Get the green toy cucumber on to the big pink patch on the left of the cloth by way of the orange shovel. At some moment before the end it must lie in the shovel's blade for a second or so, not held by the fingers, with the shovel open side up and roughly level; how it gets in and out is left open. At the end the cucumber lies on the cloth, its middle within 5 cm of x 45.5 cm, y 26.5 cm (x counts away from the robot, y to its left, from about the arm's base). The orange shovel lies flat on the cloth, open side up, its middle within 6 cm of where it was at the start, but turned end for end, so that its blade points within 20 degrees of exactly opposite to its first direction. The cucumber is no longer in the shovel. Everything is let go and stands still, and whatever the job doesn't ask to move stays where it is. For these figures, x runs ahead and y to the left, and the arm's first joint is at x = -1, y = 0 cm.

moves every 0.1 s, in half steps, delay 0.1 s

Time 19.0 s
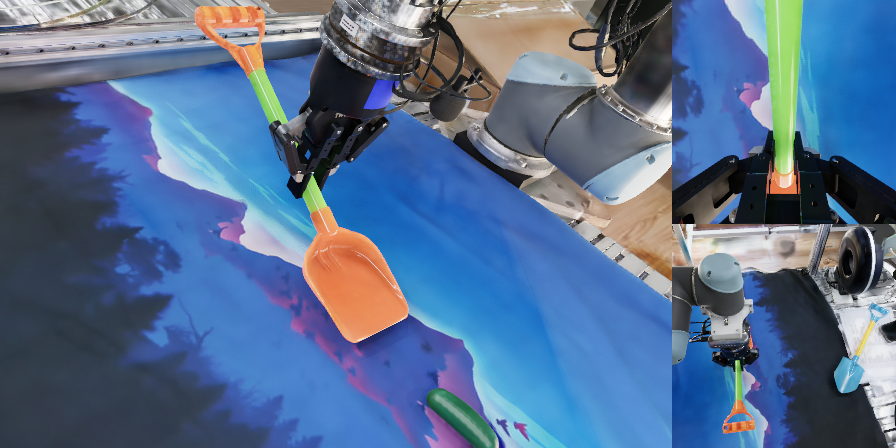C538 R516589372493599508421500439019

R440546575463504472490
R446546571463504472490
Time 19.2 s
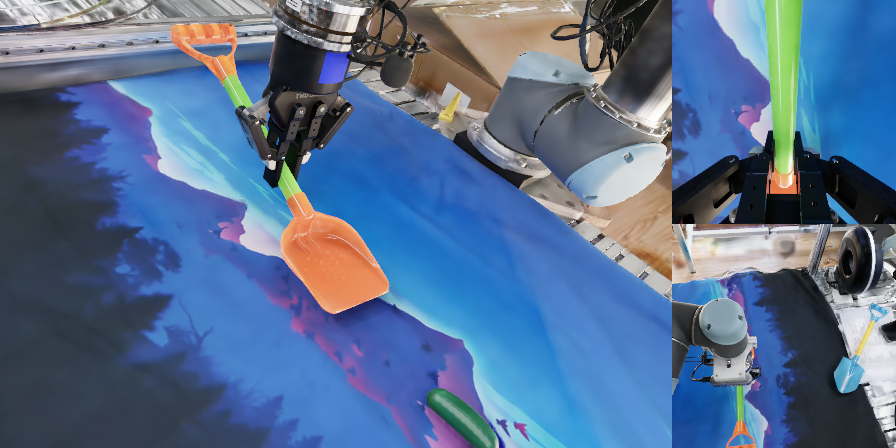C538 R510593380502600497420500440019

R455542558467504477490
R460536549471504481490
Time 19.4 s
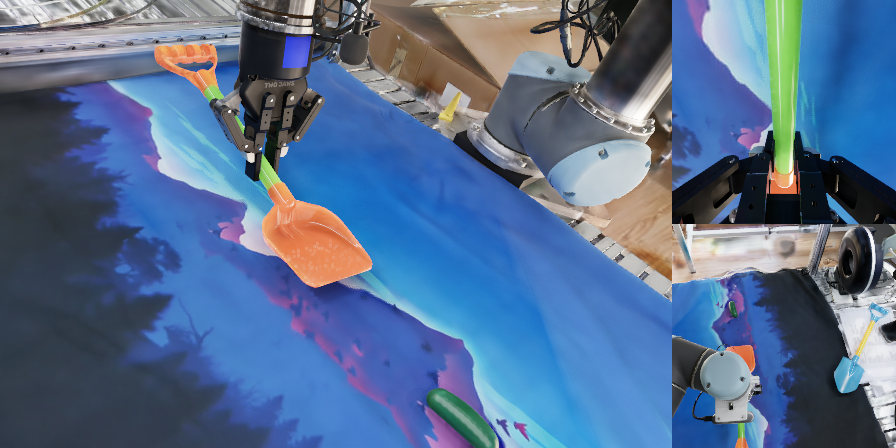C538 R505597386511598485419500441019

R471532535479502485490
R476530530484502487490
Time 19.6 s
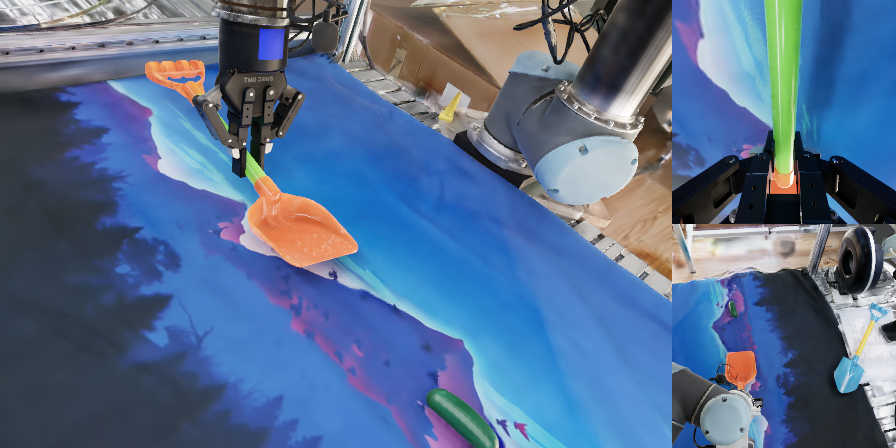C538 R502601390516596477419500442019

R487524516492500494490
R494518508
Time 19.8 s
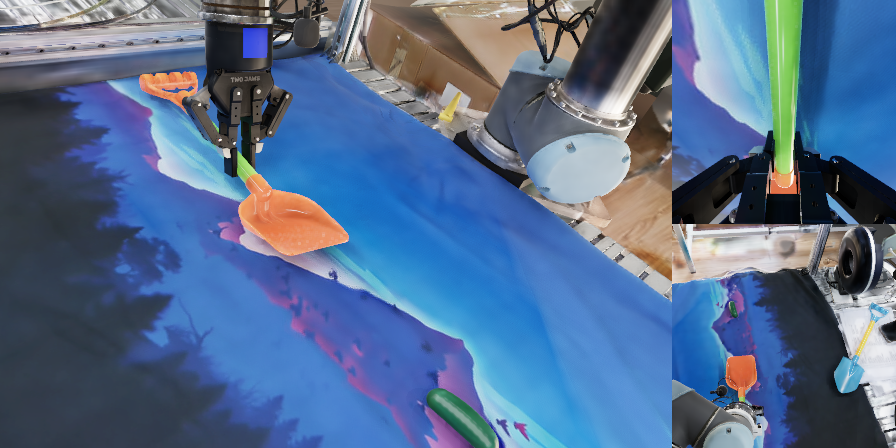C538 R500603392520594472418500442019

R499510502
R502506501
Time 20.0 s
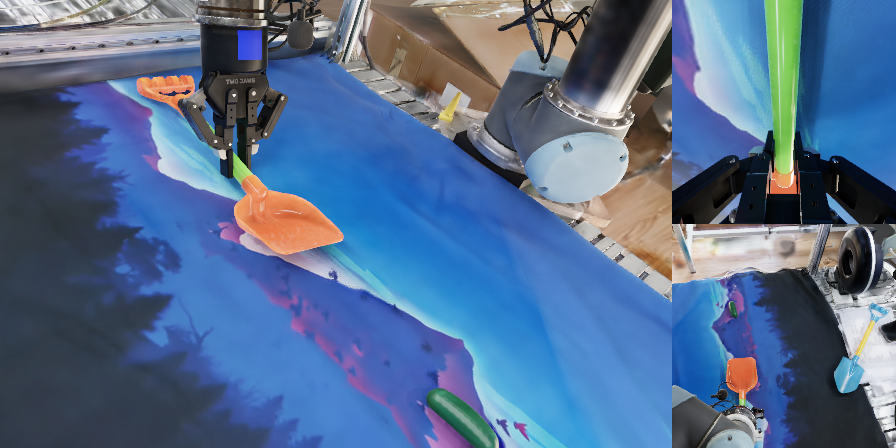C538 R499604393520594472418500442019

hold
hold
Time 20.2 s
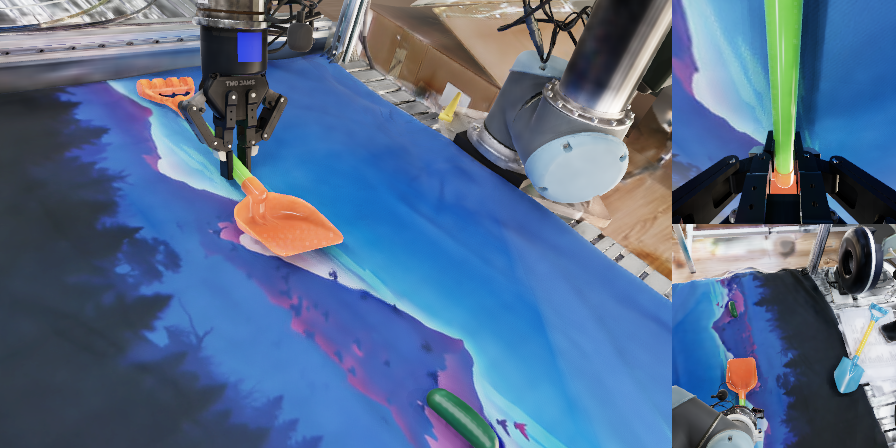C538 R499605393520594472419500442019

hold
R502502501498500499540
R502500501498500499540
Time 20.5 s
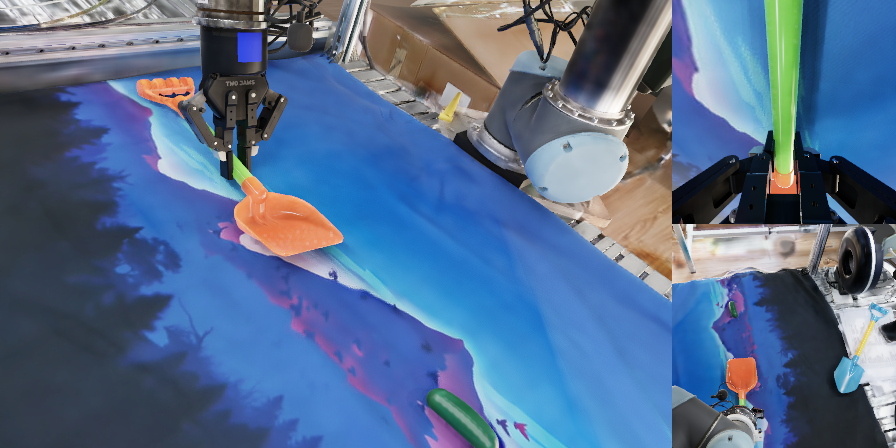C538 R499605393520594472419500442019

R502490501500500500540
R500482500500500500530
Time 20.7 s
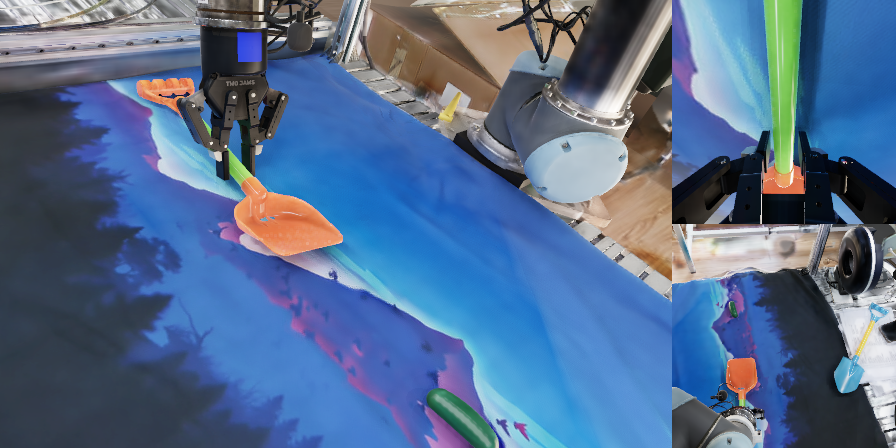C538 R499605393520594471419500442037

R497454501500500500517
R495436502
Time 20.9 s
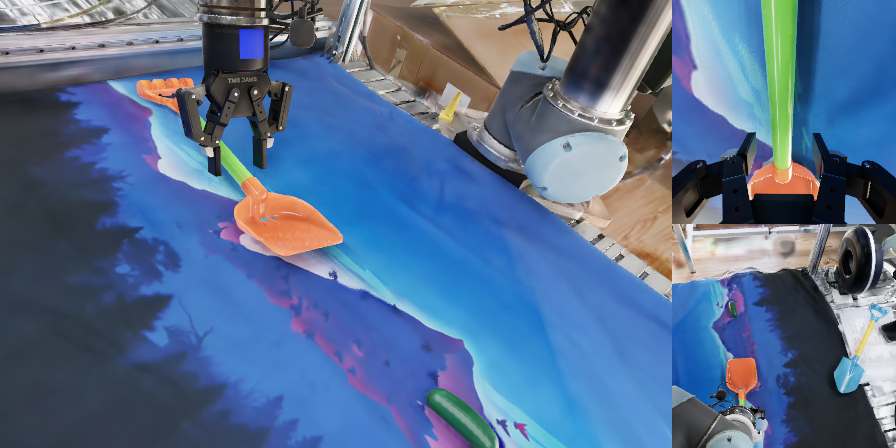C538 R500603393521594471418500442058

R493410505
R495400506
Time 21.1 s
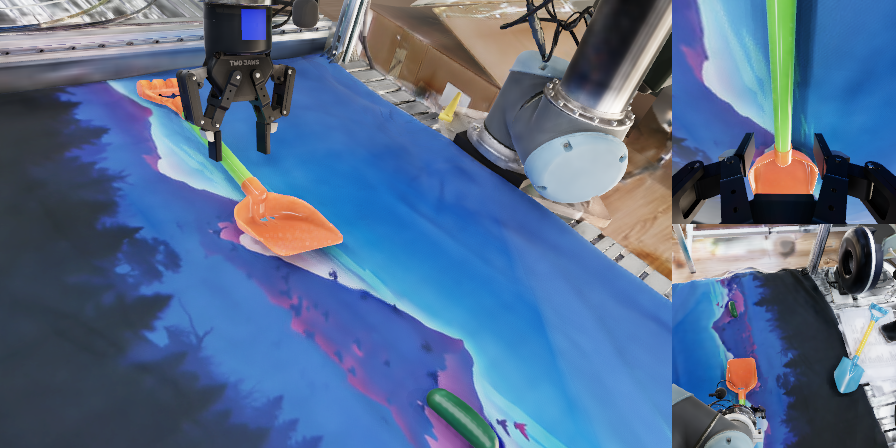C538 R500597393521593471419500442060

R493390505
R495392506
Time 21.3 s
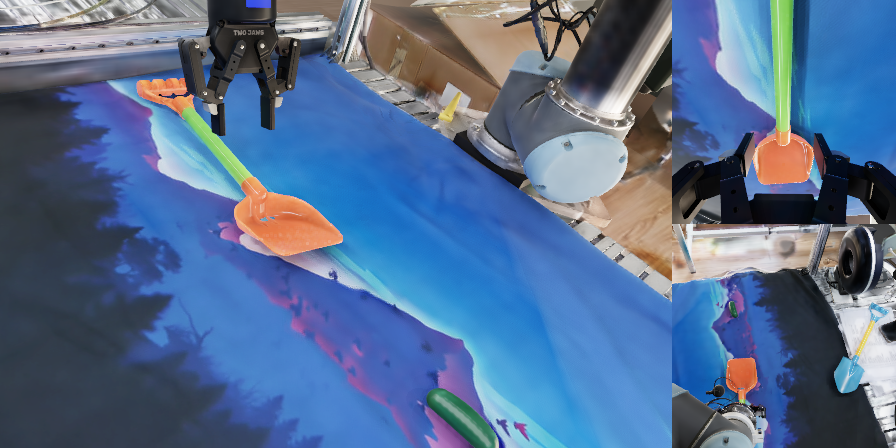C538 R499588394521593471418500442060

R493412505
R496430504
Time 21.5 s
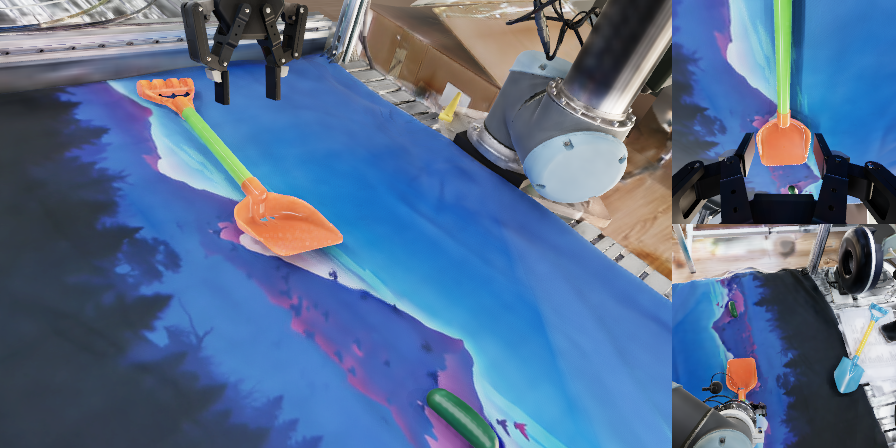C538 R499578394521593471419500442060

R496464503
R496482503
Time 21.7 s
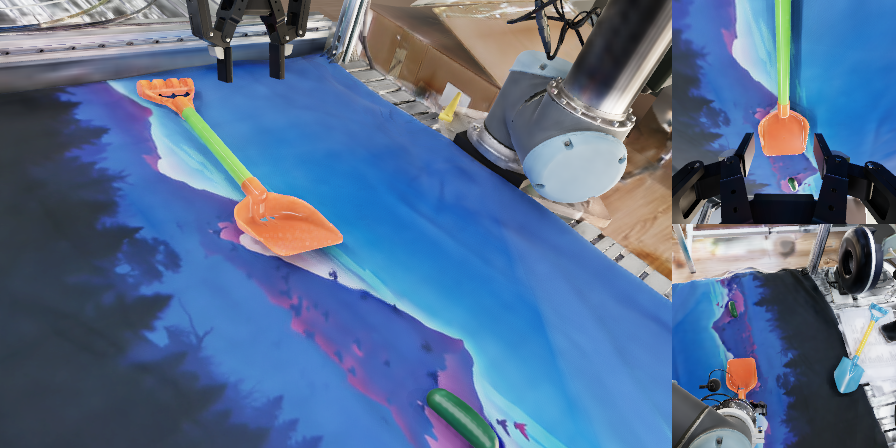C538 R498573394521593471419500442060

hold
hold
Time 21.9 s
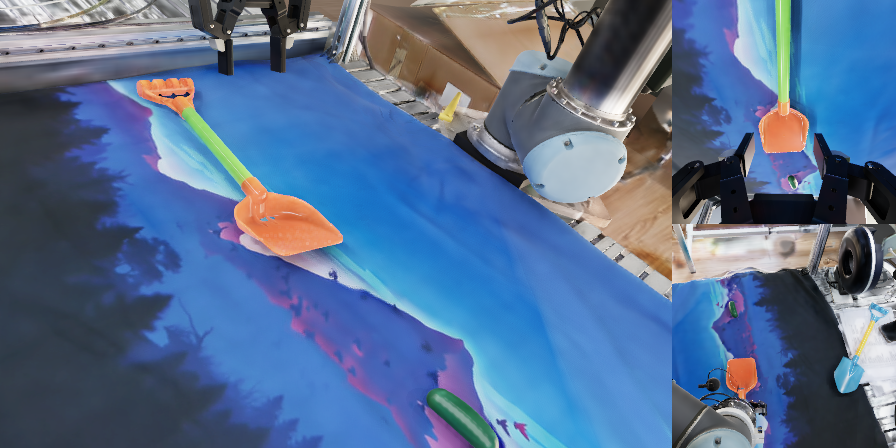C538 R498572395521593471419500442060

hold
hold
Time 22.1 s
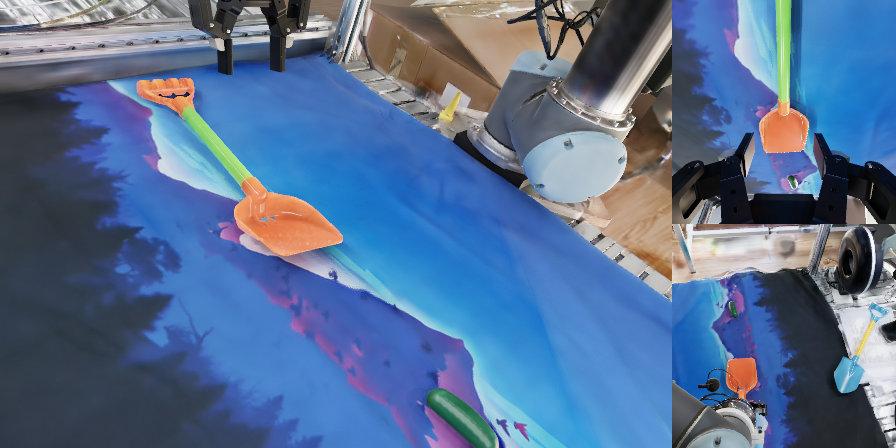C538 R498572395521593471419500442060

hold
hold
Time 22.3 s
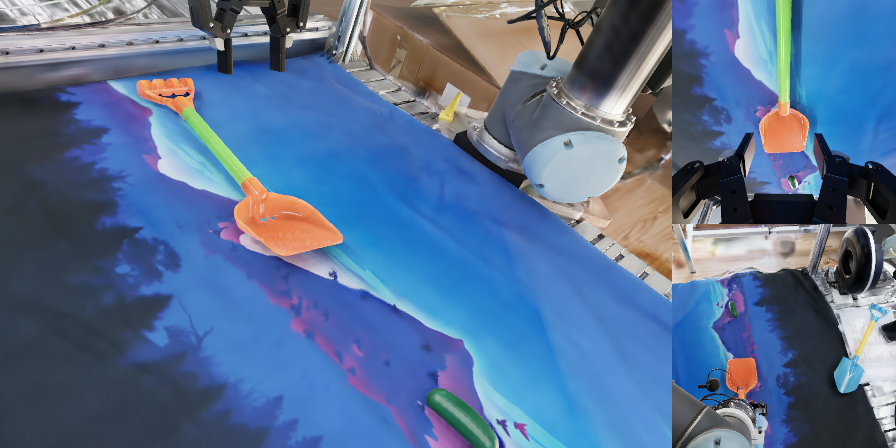C538 R498572395521593471419500442060

hold
hold
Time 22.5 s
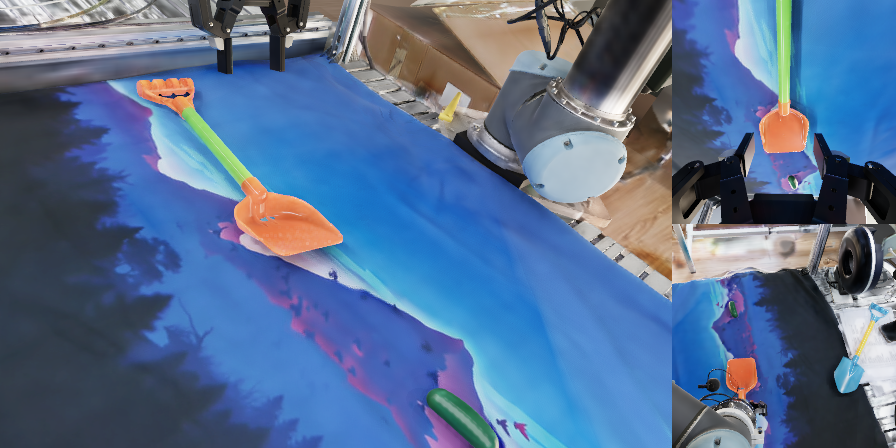C538 R498572395521593471419500442060

hold
hold
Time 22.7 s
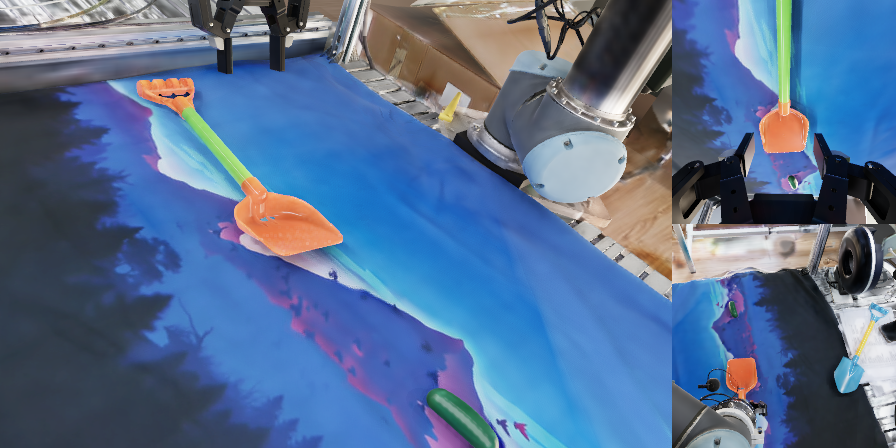C538 R498572395520594471419500442060

hold
hold
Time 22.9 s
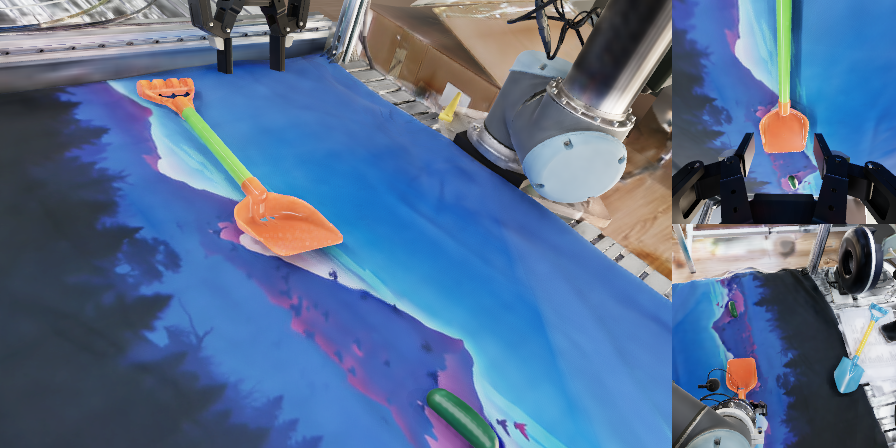C538 R498572395520594471419500442060

done
